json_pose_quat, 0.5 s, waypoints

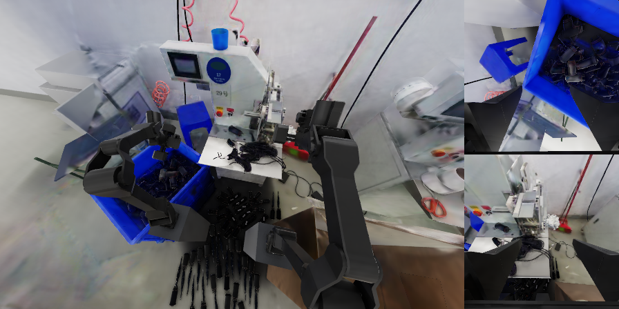R 356 -227 278, 77 0 -64, 0 -100 0, 86. L 347 375 62, 37 19 -91, -93 3 -37, 80. Camera -23 -58 664, 53 11 -84, 20 -98 0
{"right": {"position": [0.356, -0.227, 0.278], "rotation": [0.000, -0.905, 0.002, -0.425], "gripper": 0.086}, "left": {"position": [0.347, 0.375, 0.062], "rotation": [0.202, -0.694, 0.688, -0.067], "gripper": 0.080}}

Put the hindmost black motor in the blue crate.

{"right": {"position": [0.356, -0.227, 0.279]}, "left": {"position": [0.421, 0.246, 0.086], "rotation": [0.293, -0.465, 0.828, -0.112], "gripper": 0.081}}
